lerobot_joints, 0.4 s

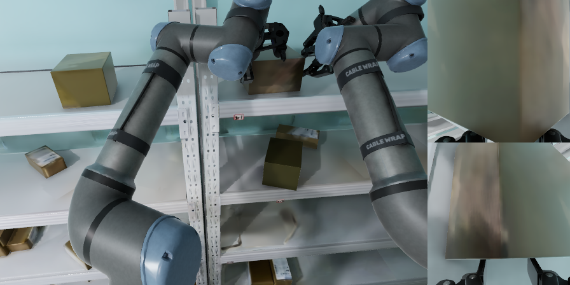R joints -84 -102 -48 -81 118 -94, 652 -237 419, 50 53 -68, 75 13 65, 48. L joints -116 -111 -33 -86 107 62, 618 -60 414, 67 0 -75, -74 -13 -66, 47. Camera -181 -5 696, 83 4 -55, 3 -100 -2
{"right_j1.pos": -84.1, "right_j2.pos": -102.1, "right_j3.pos": -47.7, "right_j4.pos": -81.2, "right_j5.pos": 118.3, "right_j6.pos": -93.8, "right_grip.pos": 55, "left_j1.pos": -115.9, "left_j2.pos": -111.0, "left_j3.pos": -33.4, "left_j4.pos": -86.4, "left_j5.pos": 106.6, "left_j6.pos": 62.4, "left_grip.pos": 54}

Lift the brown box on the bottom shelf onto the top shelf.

{"right_j1.pos": -84.7, "right_j2.pos": -102.7, "right_j3.pos": -46.9, "right_j4.pos": -82.1, "right_j5.pos": 118.8, "right_j6.pos": -94.4, "right_grip.pos": 54, "left_j1.pos": -115.4, "left_j2.pos": -110.5, "left_j3.pos": -33.9, "left_j4.pos": -86.5, "left_j5.pos": 106.1, "left_j6.pos": 62.8, "left_grip.pos": 53}
